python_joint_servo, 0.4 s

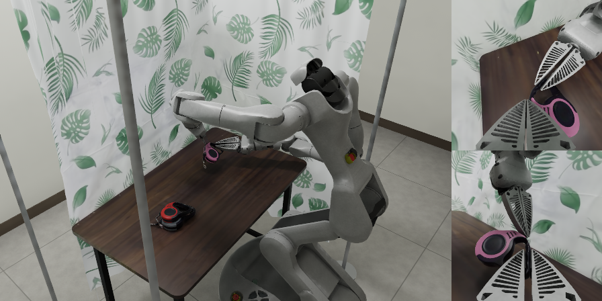R joints -77 3 11 -106 -15 13 37, 516 -132 101, 87 47 -16, 50 -83 25, 11. L joints -45 20 119 -75 -50 12 -42, 561 -89 127, 3 -49 -87, -95 26 -18, 0. Camera -562 1275 1283, 49 -66 -56, -81 -59 0
right.servo_j([-1.345, 0.050, 0.195, -1.853, -0.266, 0.228, 0.652])
right.gripper.move(0.011)
left.servo_j([-0.784, 0.355, 2.069, -1.301, -0.870, 0.206, -0.740])
left.gripper.move(0.000)

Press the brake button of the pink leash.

right.servo_j([-1.345, 0.052, 0.191, -1.858, -0.270, 0.222, 0.650])
right.gripper.move(0.000)
left.servo_j([-0.799, 0.346, 2.057, -1.230, -0.870, 0.177, -0.811])
